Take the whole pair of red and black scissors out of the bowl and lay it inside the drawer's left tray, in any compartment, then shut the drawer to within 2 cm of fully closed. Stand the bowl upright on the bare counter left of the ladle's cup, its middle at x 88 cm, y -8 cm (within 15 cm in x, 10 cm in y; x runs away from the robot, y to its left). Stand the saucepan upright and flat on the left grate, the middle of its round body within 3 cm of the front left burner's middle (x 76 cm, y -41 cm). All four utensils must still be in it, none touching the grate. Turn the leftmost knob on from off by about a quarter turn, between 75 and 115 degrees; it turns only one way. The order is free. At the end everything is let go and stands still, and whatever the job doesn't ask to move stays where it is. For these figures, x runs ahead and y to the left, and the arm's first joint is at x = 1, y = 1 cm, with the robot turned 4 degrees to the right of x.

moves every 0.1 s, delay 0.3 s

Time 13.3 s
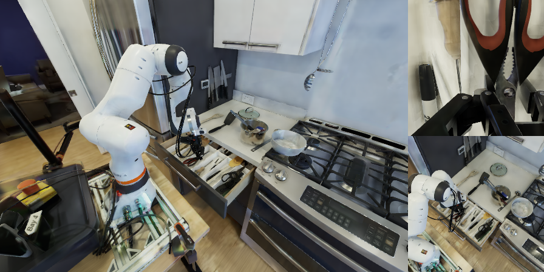C535 R489689447520593469435536566031e458526415

R508506506
R504504503
R502502501
R500499499
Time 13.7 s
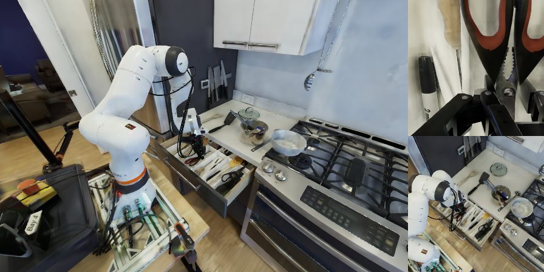C535 R492690449521593469435537567031e458527416

R500497498
R499497498
R499497498
R499497498
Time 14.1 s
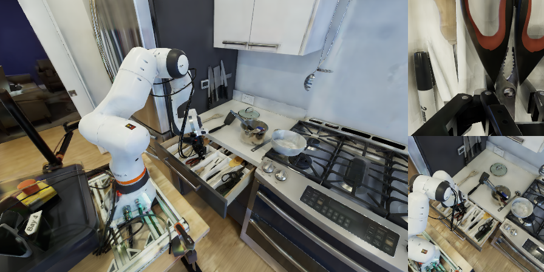C535 R492691450522592469436538567031e458529417

R499497498
R499497498
R499497498
R499497498
R499497498
R499497499
R499497499
R499497499
R498498499
R498499498
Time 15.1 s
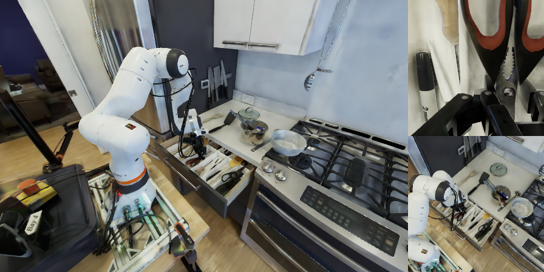C535 R493691450522592469436538566031e458529417

R498500498
R498500499
hold
hold
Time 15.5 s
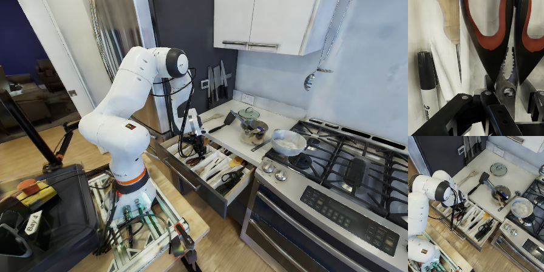C535 R493691450522592469436538567031e458529417

hold
hold
R499500501500500501514
R499500501500500501510
R499499501500500501510
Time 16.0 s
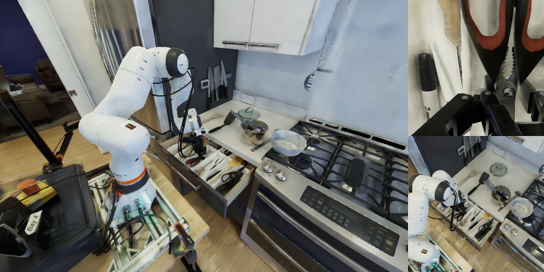C535 R492690449522592468436538566031e458528417

hold
R498491503
R496483505
R493467510
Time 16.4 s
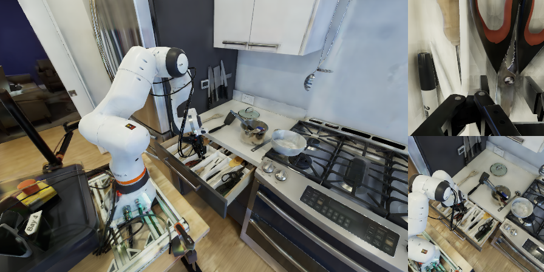C535 R492690450522592469436538567041e458528417

R490453514
R484442513501499502500
R478437511502499503500
R463439496507498507500
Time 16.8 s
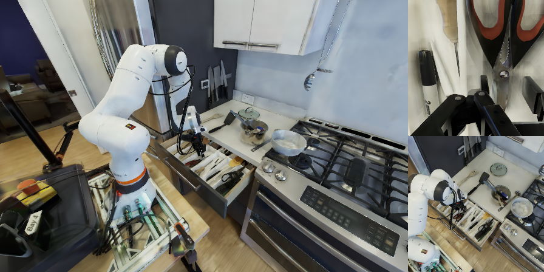C535 R490684453522592468437538567041e456523414

R451444482511498510500
R439451468514497513500
R433456461517497514500
R430464455517497513500
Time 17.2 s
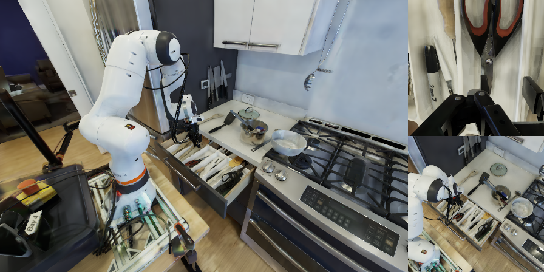C535 R483669457519594472435533569041e452513407

R429470452516497510500
R431483449513498506500
R433494449510498503500
R438508451507499501500
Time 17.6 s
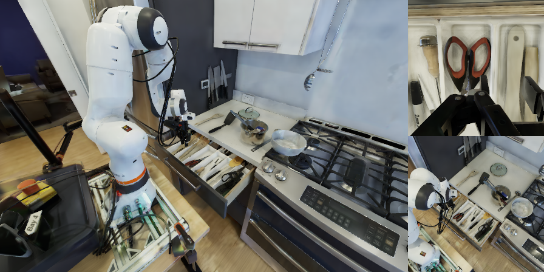C535 R459657445502599486431512571041e445498390

R441518455506499500500
R454534469505500499500
R465547482504501500500
R480559496503502501500e481551590
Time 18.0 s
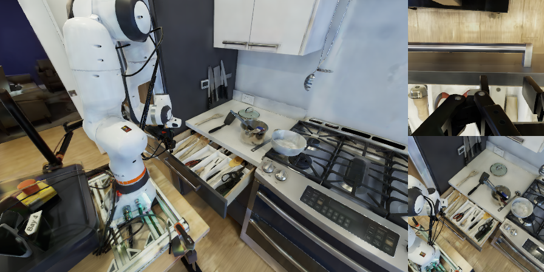C535 R441658429499600491429506570041e437493383

R492570503e478566601
R501567507
R506560510
R507543512
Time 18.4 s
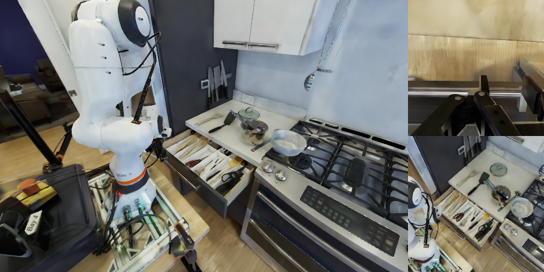C535 R430666420499600495429503570041e433498393

R505528513
R504516513
R503509513
R502506512
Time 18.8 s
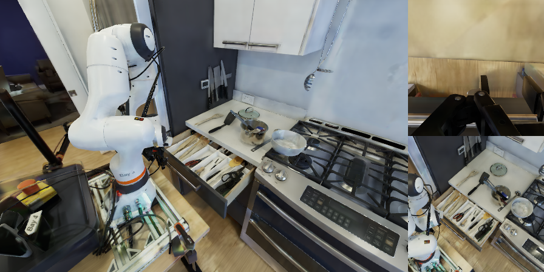C535 R430680419499600493430505571041e429511411

R501505511
R501505508
R500505505
R500504502
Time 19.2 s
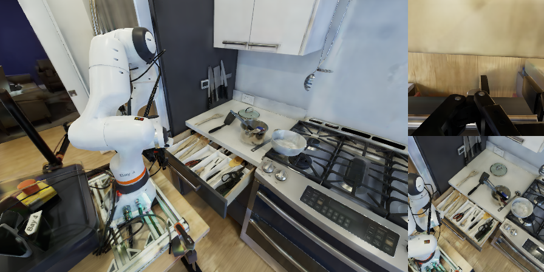C535 R431682421499600493430504571041e428514414

R500502501
hold
hold
hold
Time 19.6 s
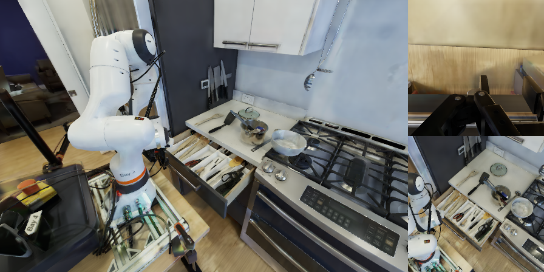C535 R431683422499600495430503571041e428515415

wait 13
R500499498
R500500498
hold
hold
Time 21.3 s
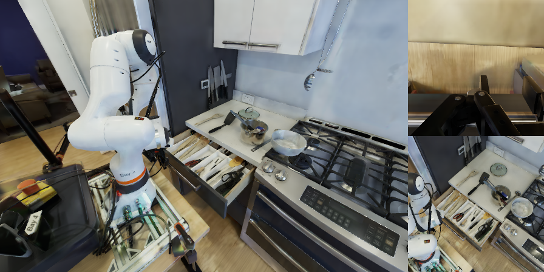C535 R431683423499600495430503571041e427516415

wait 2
R504500503
R508500507
R511500511
R513501514
R515502517500498499500
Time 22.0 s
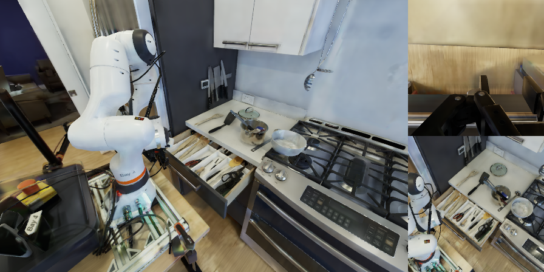C535 R431683423499600495430503571041e428515415

R516502519501498498500
R524502527504498497500
R534502537506498496500
R545503548509498494500
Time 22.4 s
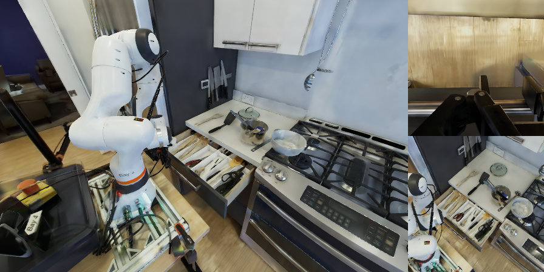C535 R434683425499600495431502572041e432515414

R554503556511498494500
R560504562513498493500
R562505565514498493500
R562506564514498493500
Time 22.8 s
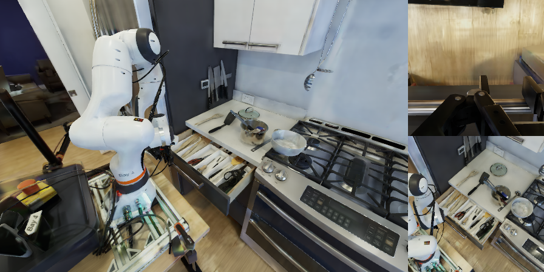C535 R439682430501600498430502572041e433515414

R560508562513498493500
R557509560513498493500
R555510558513497494500
R554510557513497494500e520531518
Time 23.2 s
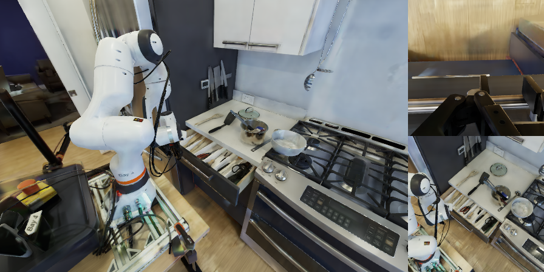C535 R453681444506599509431497572041e436517416

R554511557512497494500
R554511557512498493500
R553512557512498493500
R547513552511498494500
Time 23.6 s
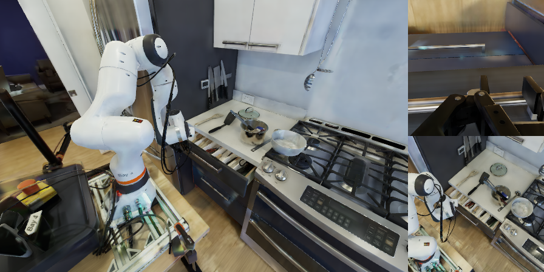C535 R467680458511597520430493571041e440521418

R541514547510498494500
R533515539507497496500
R526515532505497497500e520525508
R520515527503497498500
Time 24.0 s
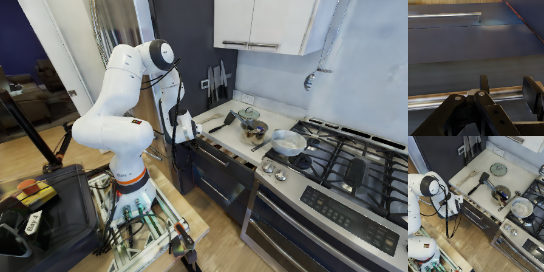C535 R480679470515594529430489571041e445526420

R517515524502497498500
R515516522
R515516522
R511516518e514516504
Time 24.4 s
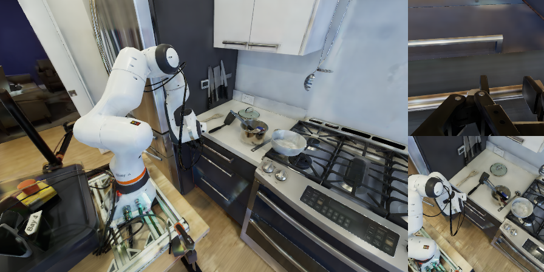C535 R488679478517592534430487570041e449529421

R508516515e512516504
R505516512
R502516509
R501516508
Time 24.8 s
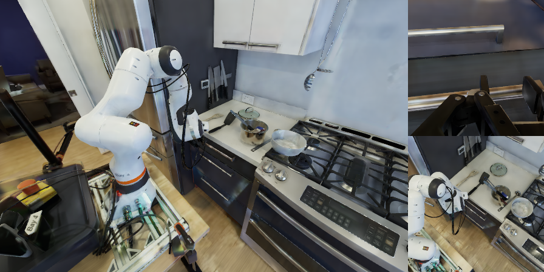C535 R491679481518592535430487570041e452530420

R501515508
R501514508
R503511507
R504508507
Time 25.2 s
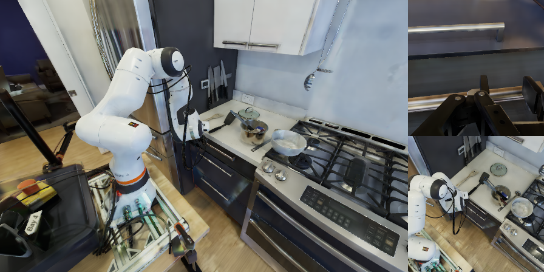C535 R491681482517592535429487569041e454531420

R505505506
R504501505
R503498503
R503497503
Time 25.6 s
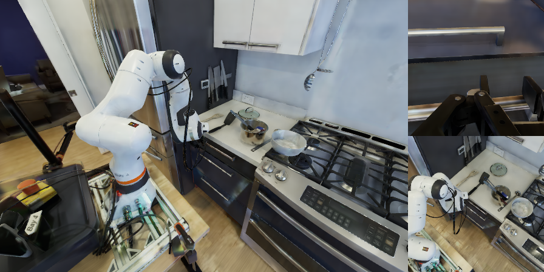C535 R491683483517592534428488568041e454533421

R503496503
R503496503
R497489497501501500505
R491482491501501500505
R481469481501501500505
R471456472
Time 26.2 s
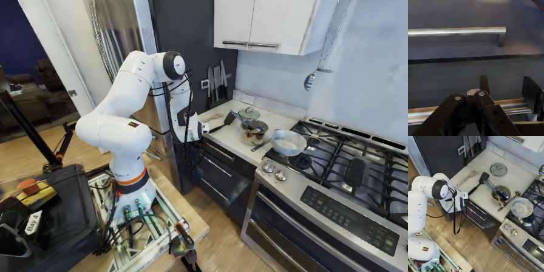C535 R491684483517592534428488568041e454534422

R468438463499500500500
R468425455497500501500
R476412451494500502500
R485405447491500503500
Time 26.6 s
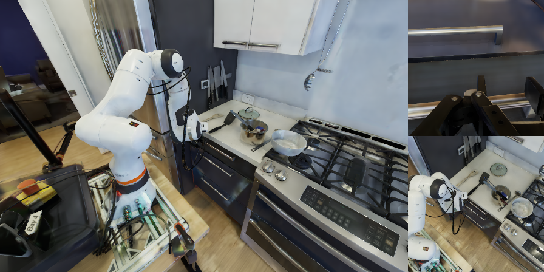C535 R490680482518592535428488569046e452530420

R490404447490499503500
R492423453492499502500
R494431455493499501500
R489452458493498500500
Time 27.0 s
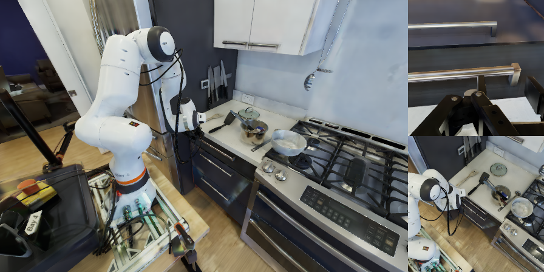C535 R487660476518593532429489570046e449512407

R487449459492498501500e457466441
R486462463493498501500
R490449460492498501500e438473453
R499439453491499500500
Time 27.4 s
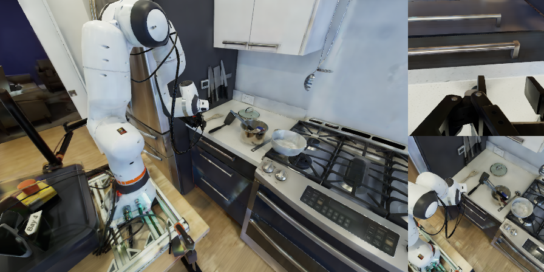C535 R491639470517594528430491571046e450497384

R509429446492500500500
R521427440494502499500
R530431436496504498500
R541444434498505498500e453495459
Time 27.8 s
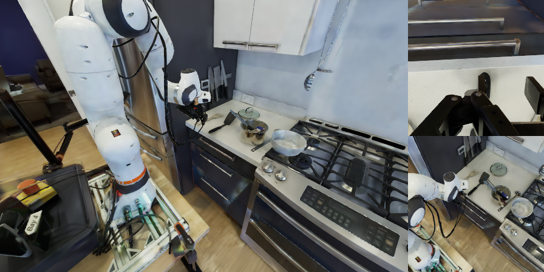C535 R493625464514596523430493571046e439491373

R547456434499506499500e467498469
R553470435501507500500
R556479437503507500500
R559486441504507501500
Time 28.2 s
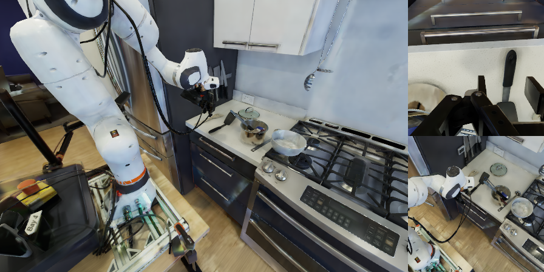C535 R508602448518596521434496575046e425487359

R560490444504507501500
R563493449504507501500
R566497453504507502500
R569503457504507502500
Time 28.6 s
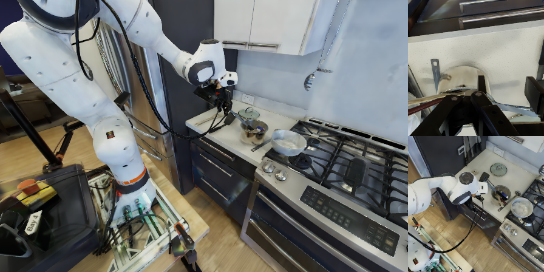C535 R529593431522595524440494580046e425487356

R572508459504506503500
R575512463503506503500
R577515465503505504500
R579518468503505504500
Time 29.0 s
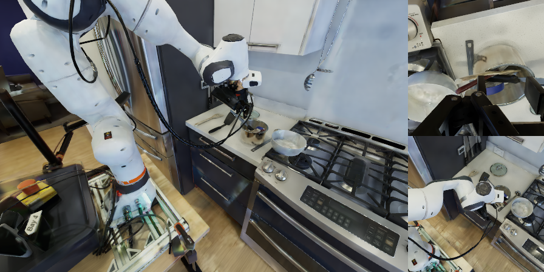C535 R548590419525593527445490583046e432487356

R581521470503505504500
R583523471503505504500
R584524472502504504500
R585526473502504503500
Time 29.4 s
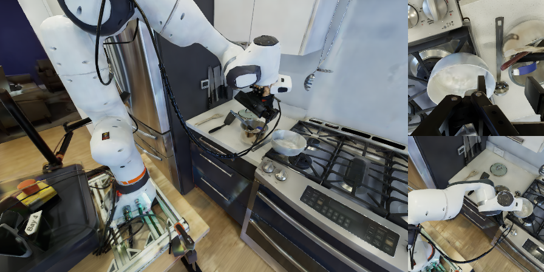C535 R571590408527592530451486586046e447490360

R586527474502504503500
R577534481502504503500
R569541488502503503500
R548543498501502503500
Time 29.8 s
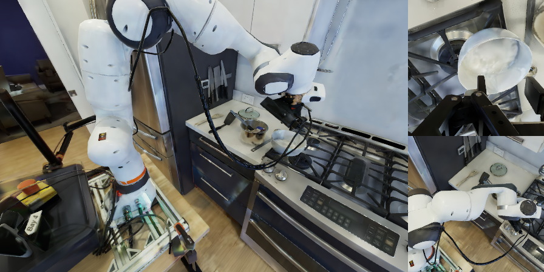C535 R595594400527591532455482588046e466498364

R532541505
R516530507
R507518506
R502508502
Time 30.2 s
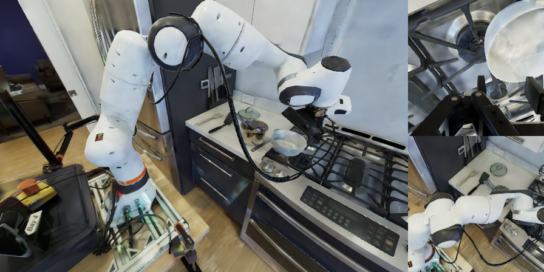C535 R615604396527590534459479589046e482510366

R499505500
R497505499
R495507498
R495507498
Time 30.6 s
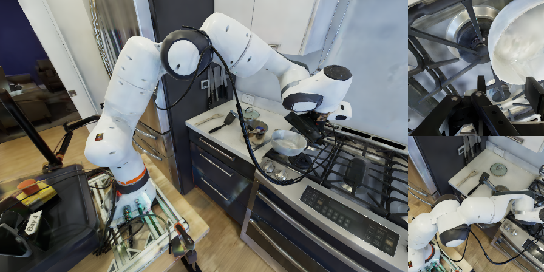C535 R618607398527590534458479588046e487515367

R496506498
R497505498
R498503498
R498501498
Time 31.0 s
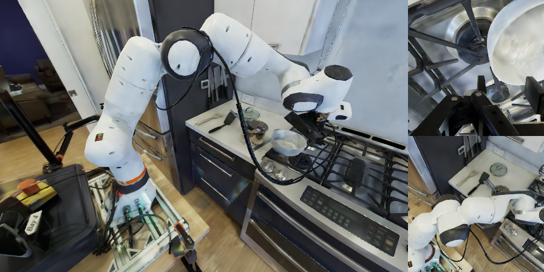C535 R617607398526590534458479588046e487515367

R499500498
R499499498
R498499499
hold
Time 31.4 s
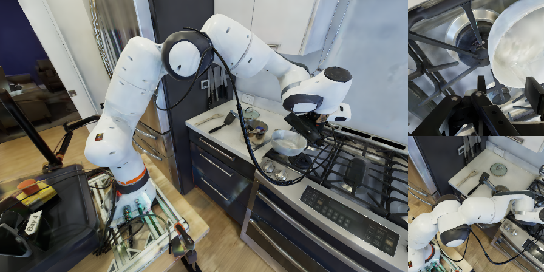C535 R617608398526590534458478588046e487515367

hold
hold
hold
hold
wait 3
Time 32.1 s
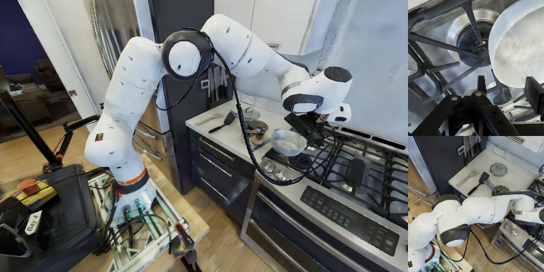C535 R617608398526590534459478589046e487515367

hold
hold
hold
hold
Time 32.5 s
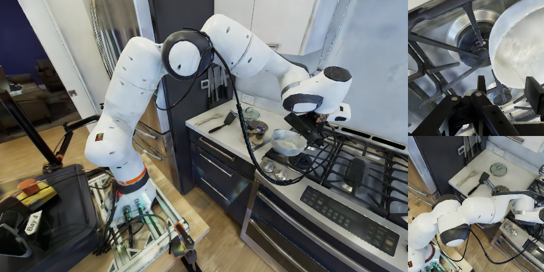C535 R617609397526591533459479589046e487515367

hold
hold
hold
hold
R504510503
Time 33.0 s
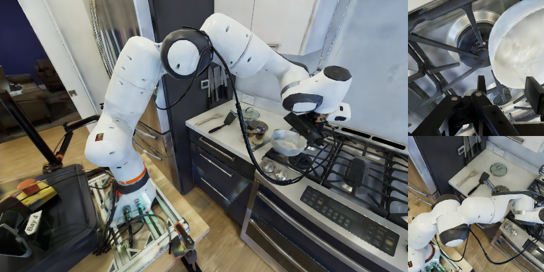C535 R616608397526591533459479589046e487515367

R506520506
R511537512
R518551516
R523559519
R528560520
R530549518501501497500
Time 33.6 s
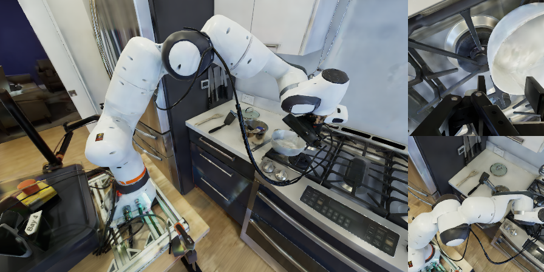C535 R615612398524591533459479589046e488516367

R530539516502501496500
R529529514502501496500
R527524513503502496500
R524517510503502497500
